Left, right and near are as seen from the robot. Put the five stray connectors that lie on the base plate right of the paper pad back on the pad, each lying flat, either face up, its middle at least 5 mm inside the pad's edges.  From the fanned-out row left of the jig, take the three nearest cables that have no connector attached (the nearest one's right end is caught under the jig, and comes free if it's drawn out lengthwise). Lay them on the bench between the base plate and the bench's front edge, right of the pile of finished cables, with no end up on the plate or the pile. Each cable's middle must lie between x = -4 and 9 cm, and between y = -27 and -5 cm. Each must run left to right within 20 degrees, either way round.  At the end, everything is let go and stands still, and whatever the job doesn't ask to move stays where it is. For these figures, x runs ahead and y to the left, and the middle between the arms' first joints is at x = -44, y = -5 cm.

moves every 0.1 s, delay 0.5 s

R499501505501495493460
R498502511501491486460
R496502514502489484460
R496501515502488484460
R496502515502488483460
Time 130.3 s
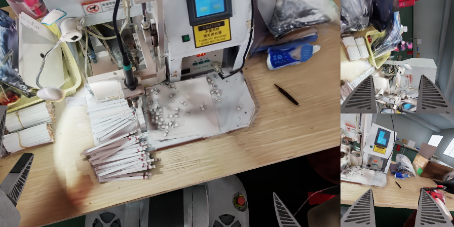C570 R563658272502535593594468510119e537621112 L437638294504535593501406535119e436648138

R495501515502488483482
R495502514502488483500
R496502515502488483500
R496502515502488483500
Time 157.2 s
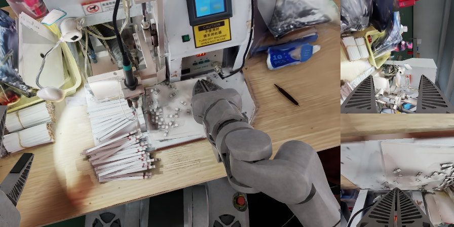C570 R519694341486570570402498481001e571651216 L437638294504535593501406535119e436648138

R502502499
R501498500
R501494500
R503492499502507500505
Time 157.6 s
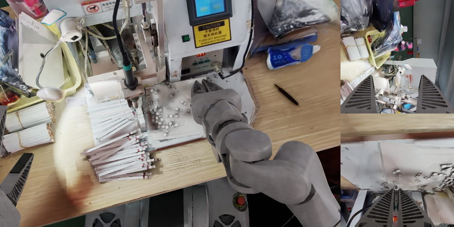C570 R518694340485570570402498481009e571651215 L437638294504535593501406535119e436648138

R505492498504515500505
R502495494504518502500
R501496493504519502500
R501497494503518501500
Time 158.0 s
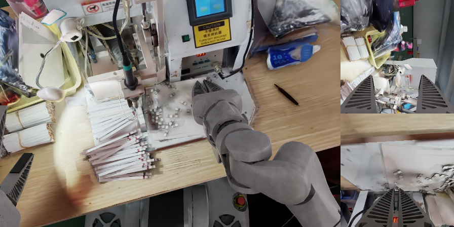C570 R519694340486570570402499481009e570651215 L437638294504535593501406535119e436648138

R501497495501518501500
R501497496500515501500e455501493
R497498497500511502500e458499493
R496502495499507502500
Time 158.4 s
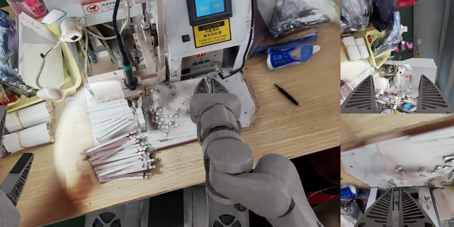C570 R523691340502566575400500503013e562654211 L437638294504535593501406535119e436648138

R498501497499505501500
R502499499499505500500e476497495
R501499499500505500500e474496494
R496501497499506501500
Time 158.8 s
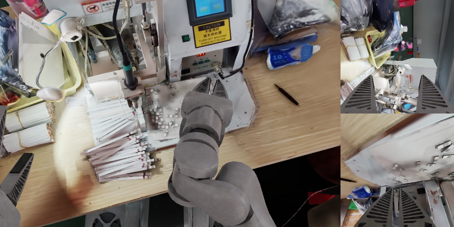C570 R525689339520564574404500527013e547656208 L437638294504535593501406535119e436648138

R500501497499508501500
R501498498500509501500
R500499497500509501500
R498500498500506502500
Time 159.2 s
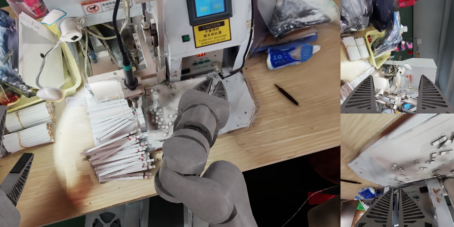C570 R526688338527564572406500535013e537655207 L437638294504535593501406535119e436648138

R497501499e490496498
hold
R499502499
hold
